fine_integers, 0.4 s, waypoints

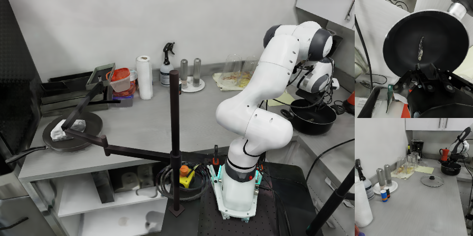R 553 -450 114, 20 -23 -95, 75 66 0, 37. Camera -639 157 906, 77 12 -62, 15 -99 0
55337,-44960,11437,11824,26014,-1861,3698

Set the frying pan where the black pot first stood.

52543,-36634,16512,11155,26689,-1408,3698
